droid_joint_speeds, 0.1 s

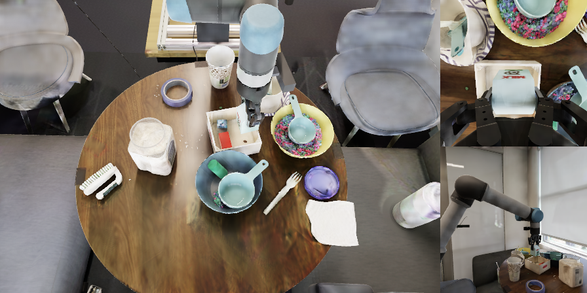R joints -182 -61 84 -112 -90 -106, 671 107 143, -1 0 -100, 97 24 -1, 48. Camera 1110 33 815, -45 0 -89, -1 100 1

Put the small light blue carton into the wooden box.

[-0.04, -0.03, 0.10, -0.04, 0.01, -0.07, 0.91]
